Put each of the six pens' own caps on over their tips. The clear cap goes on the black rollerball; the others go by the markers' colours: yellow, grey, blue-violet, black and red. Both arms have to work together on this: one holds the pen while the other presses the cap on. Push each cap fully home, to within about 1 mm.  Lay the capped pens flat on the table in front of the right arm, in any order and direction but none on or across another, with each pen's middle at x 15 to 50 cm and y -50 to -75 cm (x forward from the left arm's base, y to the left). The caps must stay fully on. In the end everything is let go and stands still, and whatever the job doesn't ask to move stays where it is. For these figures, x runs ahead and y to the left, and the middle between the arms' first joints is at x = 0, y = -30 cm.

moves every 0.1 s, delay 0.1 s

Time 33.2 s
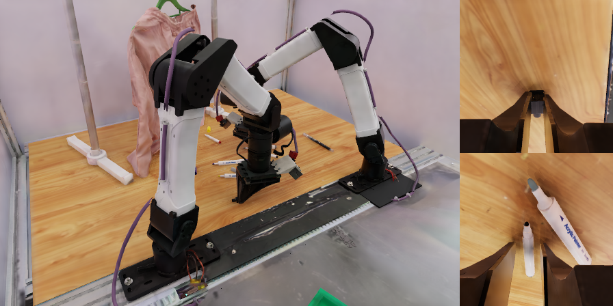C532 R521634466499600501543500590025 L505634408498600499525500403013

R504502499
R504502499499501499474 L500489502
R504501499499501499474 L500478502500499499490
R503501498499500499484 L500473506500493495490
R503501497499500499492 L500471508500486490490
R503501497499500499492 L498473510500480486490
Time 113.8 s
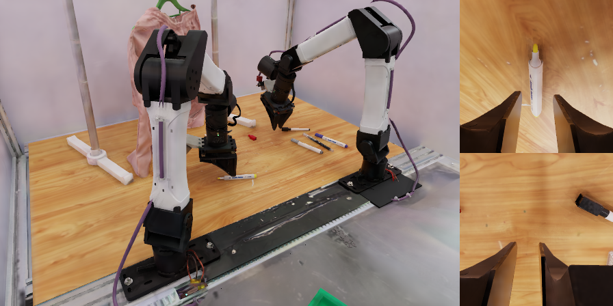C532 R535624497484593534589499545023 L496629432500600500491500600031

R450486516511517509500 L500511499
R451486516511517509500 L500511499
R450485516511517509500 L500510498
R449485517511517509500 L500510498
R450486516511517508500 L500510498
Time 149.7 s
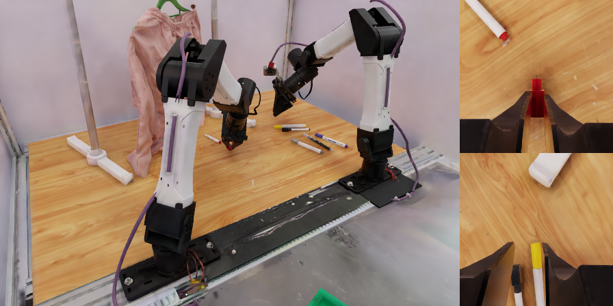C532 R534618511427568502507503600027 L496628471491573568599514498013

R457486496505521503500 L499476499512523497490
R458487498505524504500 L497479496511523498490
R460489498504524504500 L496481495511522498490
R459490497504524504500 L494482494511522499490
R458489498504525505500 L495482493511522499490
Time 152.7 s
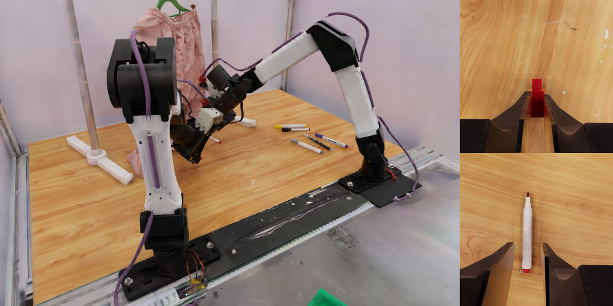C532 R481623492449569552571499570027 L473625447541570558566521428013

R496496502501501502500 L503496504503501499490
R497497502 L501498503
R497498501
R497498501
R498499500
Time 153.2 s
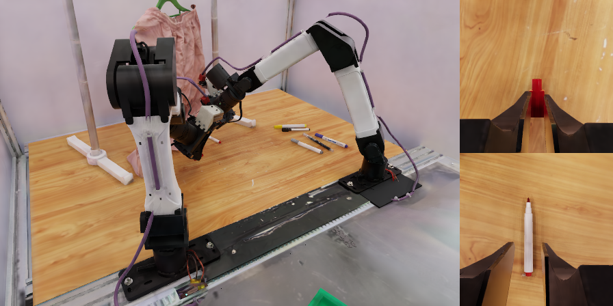C532 R480622492449568553572500569027 L473624448543568560566522428013

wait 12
R498508502
R497514503
R497514503
R497514504500500501500
R497510505
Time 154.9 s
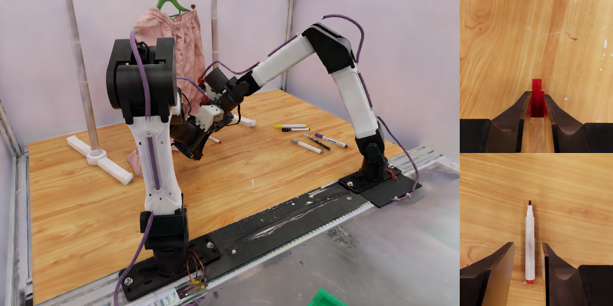C532 R479626492450568553572499569027 L473624448543568560566522428013

R497509505
R499509504
R501510503
R503511503
R503511502
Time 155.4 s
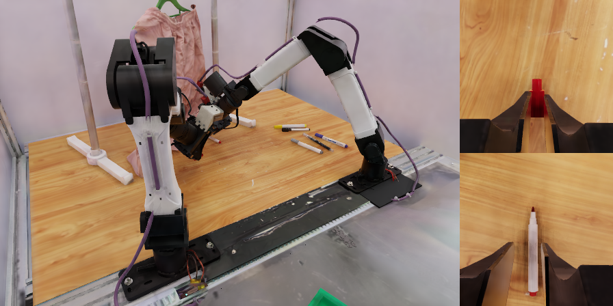C532 R477628493448566554572500569027 L473624448542568560566522428013

R504512502
R506513501
R507512501
R508511501
R508511501
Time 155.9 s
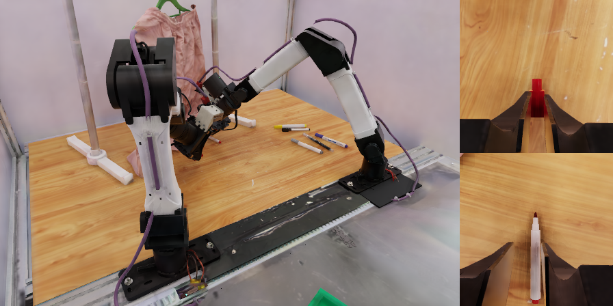C532 R476629494447565554572501569027 L473624448542568560566522428013

R509511500
R509512500499501497500
R509511499499500497500
R507509499
R505505500
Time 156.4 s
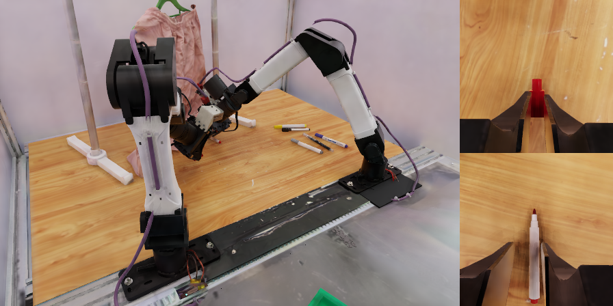C532 R477631493448566554572501569027 L473624448542568560566522428013

R502502500
hold
hold
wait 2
R501500501500500500472 L503499502503503500490
R500500501500500500472 L505498505506505501490
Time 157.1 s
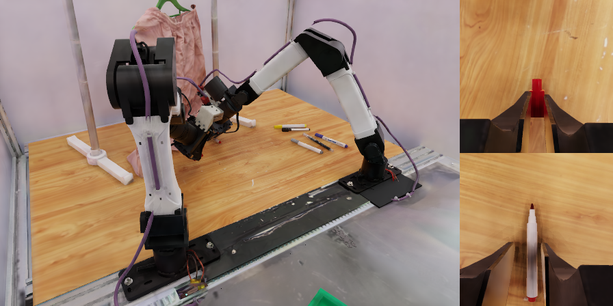C532 R478632493448567553572500569022 L473624448542568560566522428013

R500500500500500500483 L510496510512510502490
R500500499500500500492 L514495515517515503490
R500500499500500500492 L519493518520519503490
R500500499500500500492 L524491520522522503490
R500492499 L526489521524523503490
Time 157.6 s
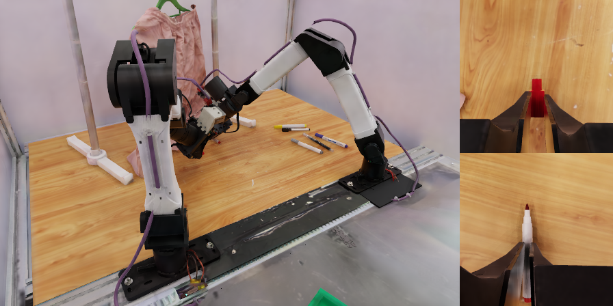C532 R478632493448567554572500569008 L474624451545563563559532426013

R500484499 L527487520525523503490
R506473495497497502492 L527486520526523503490
R513463492494494503492 L527486520526524503490
R524459487491491506492 L527485519526524503490
R531458484490490508492 L527485519526524503490
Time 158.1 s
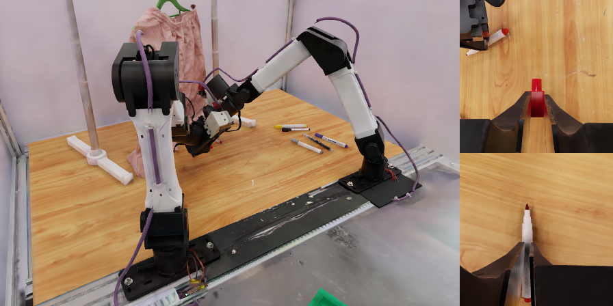C532 R481629492446569548569504572008 L481623459558549565539553425013

R534465481489488510492 L528483518527524503490
R533473477488486510492 L528481519527524503490
R532479475487485510492 L528478520528524503490
R529478475488485511492 L527475522529524503490
R527475476488485513492 L527473522529524503490
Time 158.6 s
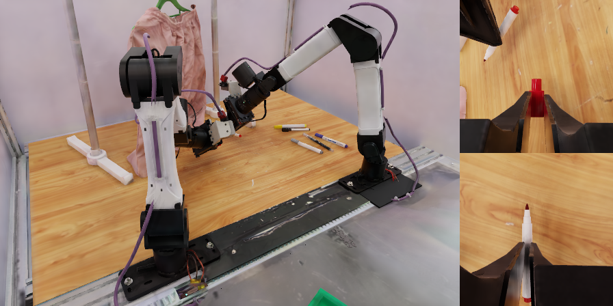C532 R498623486437571531561521577008 L487623465570538560520571432013

R526473475489484514492 L528474521529524503490
R527474475489484514492 L529476518529524503490
R526475475489484513492 L528478516527524503490
R516478479492486511492 L523481510522519502490
R515481479493487510492 L521482508520517501490
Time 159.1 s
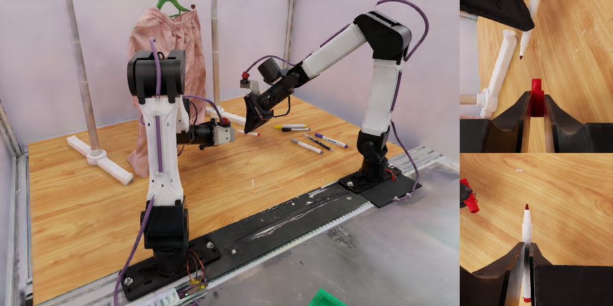C532 R510618480426566513548538579008 L493619472581527552503586449013

R515485478493488508492 L520483505518516501490
R518488479492489506492 L520486506517516501490
R516486483493490506492 L519487505515514501490
R511486485494491505492 L519488502513513501490
R508489484495492504492 L520490499511511501490
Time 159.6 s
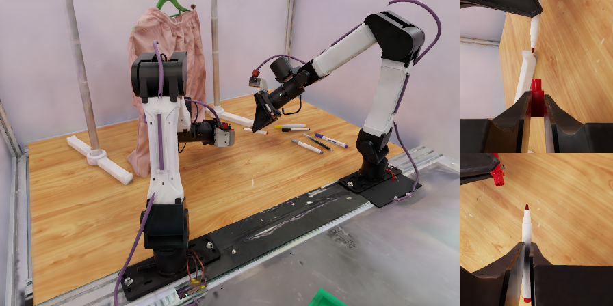C532 R515616477421561503539546580008 L497617475586522546497592461013

R506490485495493504492 L520490498510511500490
R505490486495493504492 L519492498509510500490
R505489488496494504492 L518493499509509500490
R505489489496494504492 L517492499510509500490
R504489489496495503492 L515492499509508500490
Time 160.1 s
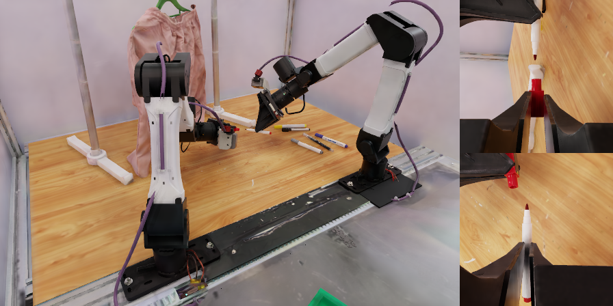C532 R517615474419559496533550580008 L501616475589521541493594468013

R504490490497496502492 L512491500507507499490
R503491491498496502492 L510492500506506499490
R502491492498497502492 L509492500505505499490
R502490493498497502492 L508493499505505499490
R502491493498497502492 L508493499504505499490
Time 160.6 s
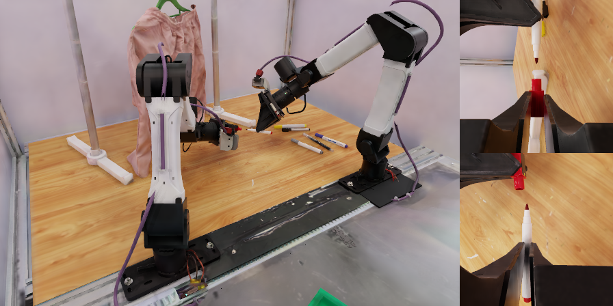C532 R517615473419558494532552579008 L503616475589520540491595471013

R501492494499498502492 L507494499504504499490
R500494496 L505496499503503499490
R500497498 L502498499
hold
hold
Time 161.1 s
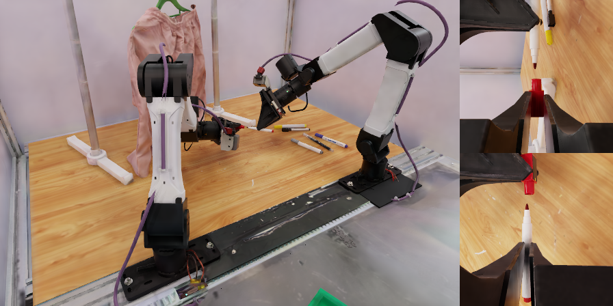C532 R518612472418557492529553579008 L505614475591517537491597476013

hold
hold
R500501501
R500502502
R500502502
R500502502
R500502502
R500502502
R500502502
R500502502
R499502501
R499502501
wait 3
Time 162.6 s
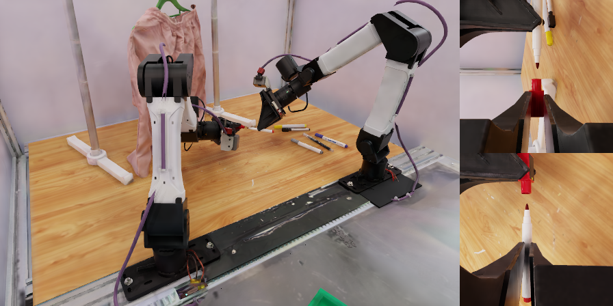C532 R518613472418557492529554579008 L505614475592517536491597476013

hold
hold
hold
hold
hold
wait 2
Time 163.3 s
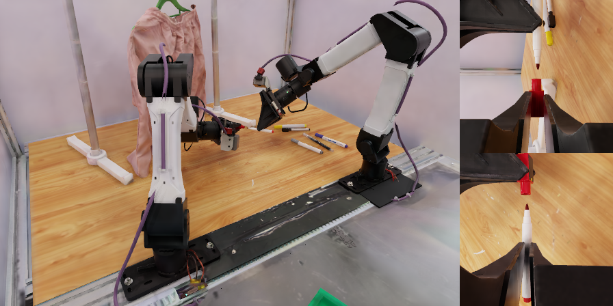C532 R518613472418557492529553579008 L505614475592517536491597476013

L503500499
L507500498499501500490
L508500497
L510500497499502500490
L511500496
L511500496499502500490
R497497502502500502492 L513500493499502499490
R493495505503500504492 L516500491499502497490
R490492507505500505492 L518500488499503497490
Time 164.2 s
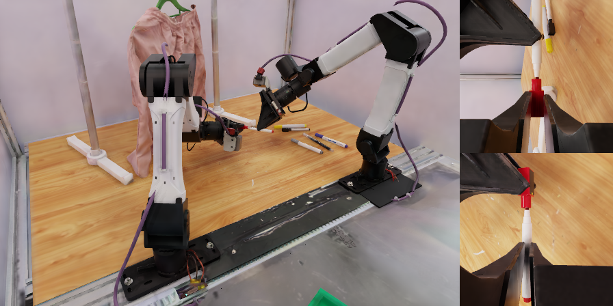C532 R518613473418556492529553580008 L508614474592517535491597476013

R489491510505500506492 L520501485498505497490
R487487513507501507492 L523502480497509497490
R485483515509501508492 L528501476497512496490
R483480517510501509492 L532500472497515496490
R482477519511501510492 L534500469497517495490
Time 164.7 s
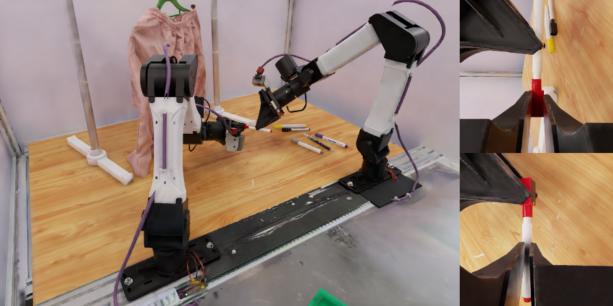C532 R517613473417555492527553580008 L508614474592516536492597476013

R481476519512501511492 L535500468497517495490
R480474521513501511492 L537500466497518495490
R479472522514501512492 L539500464496520495490
R478470523514502513492 L541500462496521495490
R477469524515502513492 L540500461495521494490
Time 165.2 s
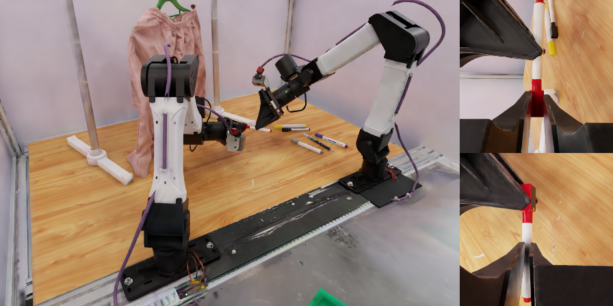C532 R516612473417555492527553580008 L510613473592516536492597477012

R476467525516502514492 L541500460495522494490
R476467525516502514492 L541500460495522494490
R476467525516502514492 L541500460496522494490
R476467525516502514492 L541500460496522494490
R476467525516502514492 L541500460496522494490
R476467525516502514492 L541500460496522494490
R476467525516502514492 L541500460496522494490
R476467525516502514492 L541500460496522494490
R476467525516502514492 L541500460496522494490
R482476518512501510492 L530500471497516496490
R488485512508501507492 L519500482498510498490
R493491508505500504492 L512500490499506499490
R496496504503500502492 L507500494499503499490
R499500501500500500492 L501501499499500500490
L501501499500501500515
L502501499500501500515
L502500499500501500513
R499498501 L502500498
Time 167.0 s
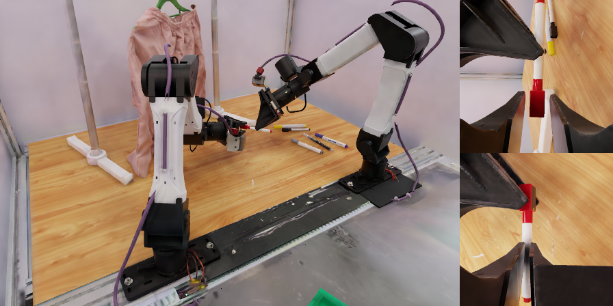C532 R516613473417555491527553580008 L509614473592516536493597476026

R499498501 L502500499
R499498501 L502500499
R499498501 L502500499
R499498501 L502500499
L502500499
L492499495
L482497491
R505500507503499500492 L471494482496497499524
R510501514505499499492 L463491473493493497524
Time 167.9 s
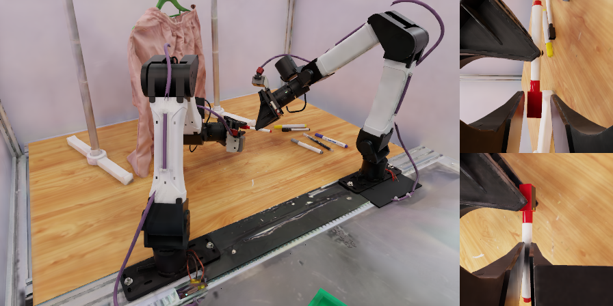C532 R516613473417555492527553581008 L507615472592517536492596475033

R510501513505498499492 L471488475494493497518
R517503520507497497492 L479484474494492496500
R523506523509494495492 L483486473491490496500
R524507522508494495492 L485491472490489496500
R527509523508493494492 L482488473490486496500
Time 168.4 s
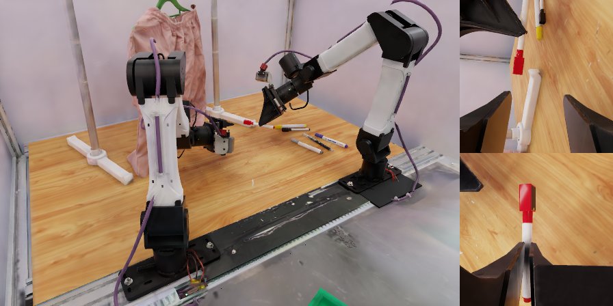C532 R522613484417556498527542587008 L499613461589518542498593464050

R528510522508492494492 L477488475490483496500
R525509518506492495492 L478492478490484497500
R528509520507492495492 L477492477490483497500
R528509520507490495492 L477493477488482496500
R524507516505491496492 L478500476487483496500
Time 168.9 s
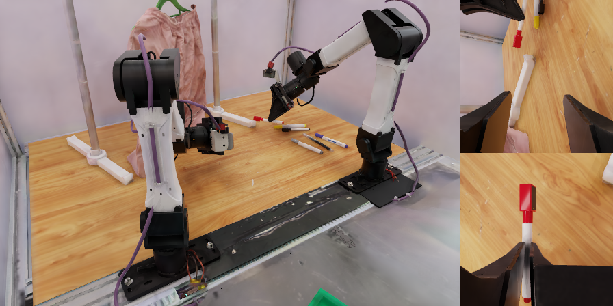C532 R531615495421561501523529593008 L493608451582520553507589456050

R526508519506491496492 L477500474485483496500
R528509517505490496492 L476502472484482496500
R524507514504490497492 L478505474485483496500
R526507517504490497492 L479507470484483496500
R526507517504490498492 L478510469482482495500
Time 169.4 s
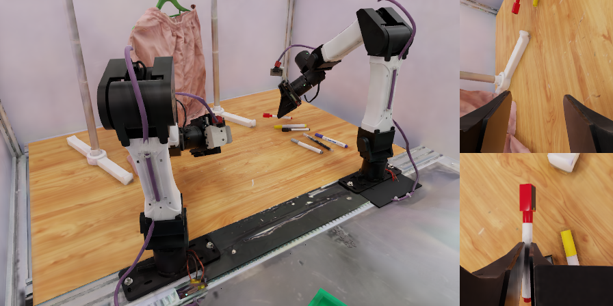C532 R539617507423564503519518597008 L488604443574522563517585450050

R523506513503491498492 L479513471482484495500
R525507515503491499492 L478511469482483495500
R526507515503490499492 L478514468480482495500
R521506512502491500492 L480518469480484495500
R523509513502491500492 L480517467480483494500
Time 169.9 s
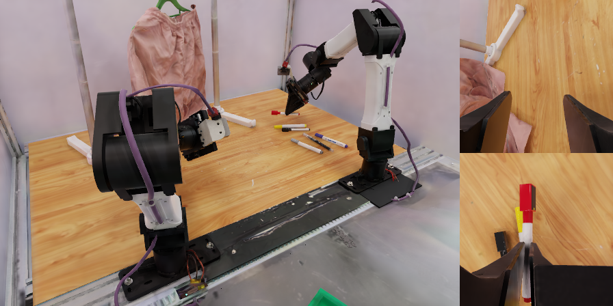C532 R550620520425566504511506599008 L481600432563528572531577444050

R520511508502491501492 L481520468480484494500
R518511509502491501492 L482520469480484494500
R513509502500493501492 L486516477485488496500
R507511496498495502492 L488515481486489496500
R502512491496496502492 L488511485488490497500
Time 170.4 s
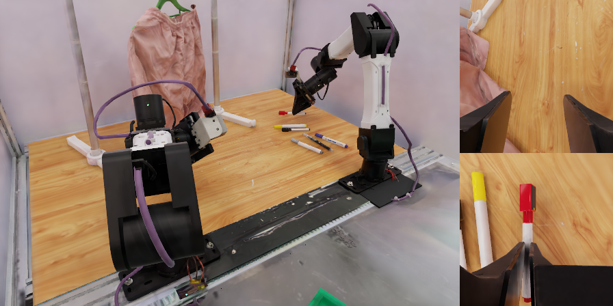C532 R557624527426567505504497600008 L476602422555536576542567438050

R501514491496497502492 L488506486490490497500
R501516491495498502492 L488501489493491498500
R501514492496498502492 L489498491495492498500
R501513492496499503492 L490498492495493499500
R501513491495499503492 L491499493495493499500
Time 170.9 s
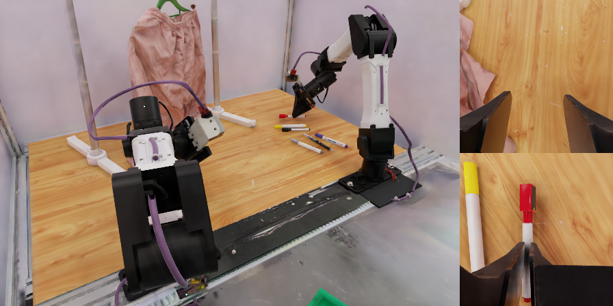C532 R557627528426567503501496600008 L474603418550540576547561436050

R501514490495499503492 L492499493496493499500
R501515488494499502492 L492498494497494499500
R501512487494499502492 L492498497498494499500
R500509486494500502492 L493498499498495499500
R501508485494500502492 L495497500499496500500
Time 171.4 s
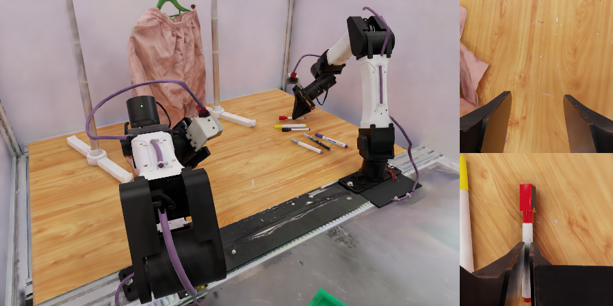C532 R557630529425566504500494600008 L473604415548543576551557435050

R501508484493500502492 L495496501500497500500
R501508483493500502492 L494496502501497501500
R501507483492500502492 L495495502501497501500
R501506485493500502492 L495496502
R500503489495500501492 L497497502
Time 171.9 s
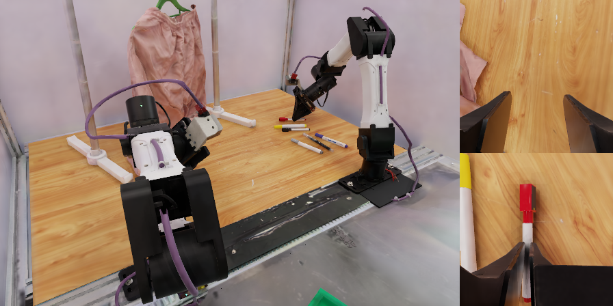C532 R557631528425566503500496600008 L472604415547544577551557436050

R499503491496500501492 L498499501
R499502493497500500492
R500501496
hold
R500500499499500499516
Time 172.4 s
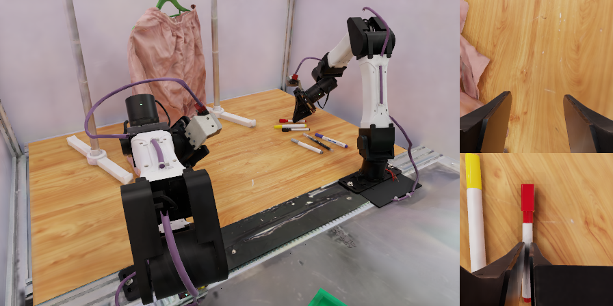C532 R557631526424565501500499600008 L472603415546544577552557437050

R500500499499500499516
R500500499499500499515
hold
R501500503
R501500503
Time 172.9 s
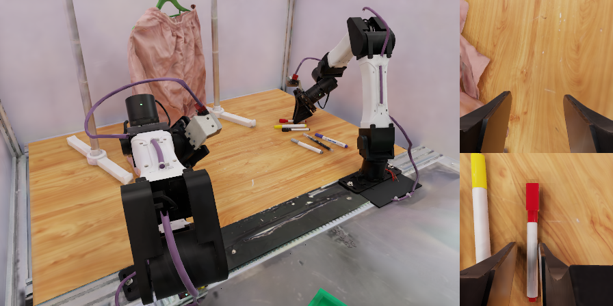C532 R557631525424565500500501600023 L472603415546544577552557437050

R501500503
R500500503
R500500503
R500494503
R501489503
R501471503501500500526
R501454504502500500526
R502436501503500500519
R504424495504500500500
R507423487504500500500
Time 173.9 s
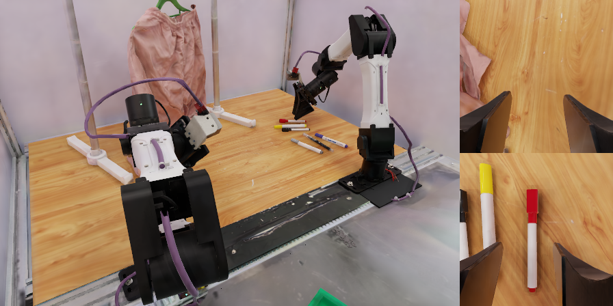C532 R557623525424565498500503600049 L471603415546544578552557437050

R510428482
R509451484
R507471489
R503485493
R502489497
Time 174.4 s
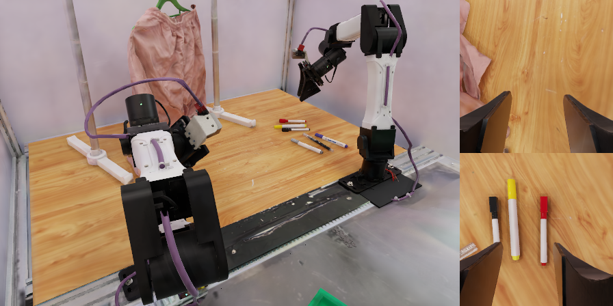C532 R559605521424565499501503600049 L471603415546544578552557437050

R501488500503499500500
R501488501504499500500
R501488502504499500500
R501490503504500500500
R501492502503500500500
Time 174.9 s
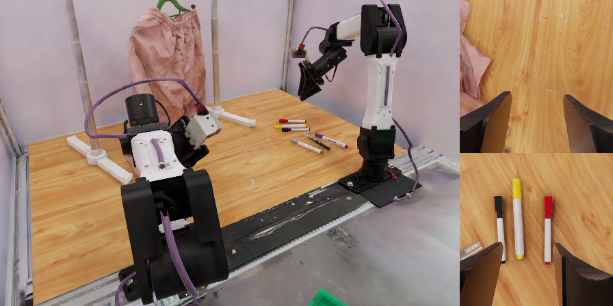C532 R560604521424565498500502600049 L471603415546544578552557437050

R501495501
R500498501
hold
hold
hold
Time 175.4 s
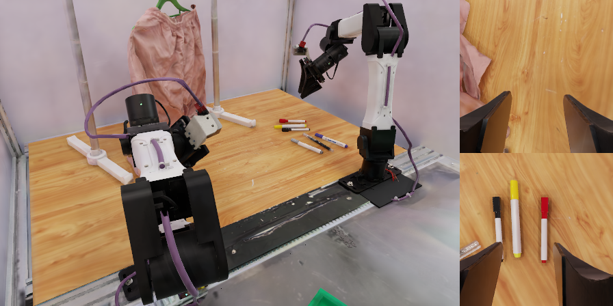C532 R560602521424565500500500600049 L471603415546544578552557437050

hold
hold
hold
hold
hold
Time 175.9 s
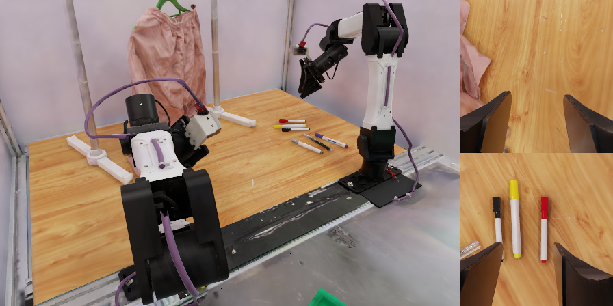C532 R560602521424565500500500600049 L471603415546544578552557437050

hold
hold
hold
hold
hold
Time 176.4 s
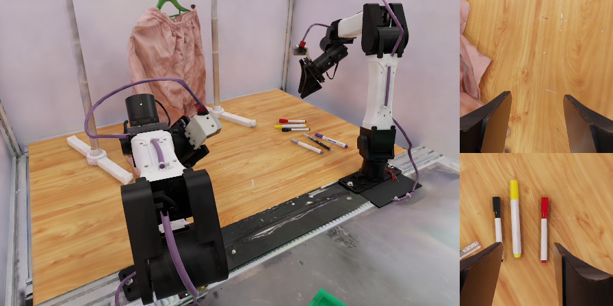C532 R560602521424565500500500600049 L471603415546544578552557437050

hold
hold
hold
hold
hold
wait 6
done
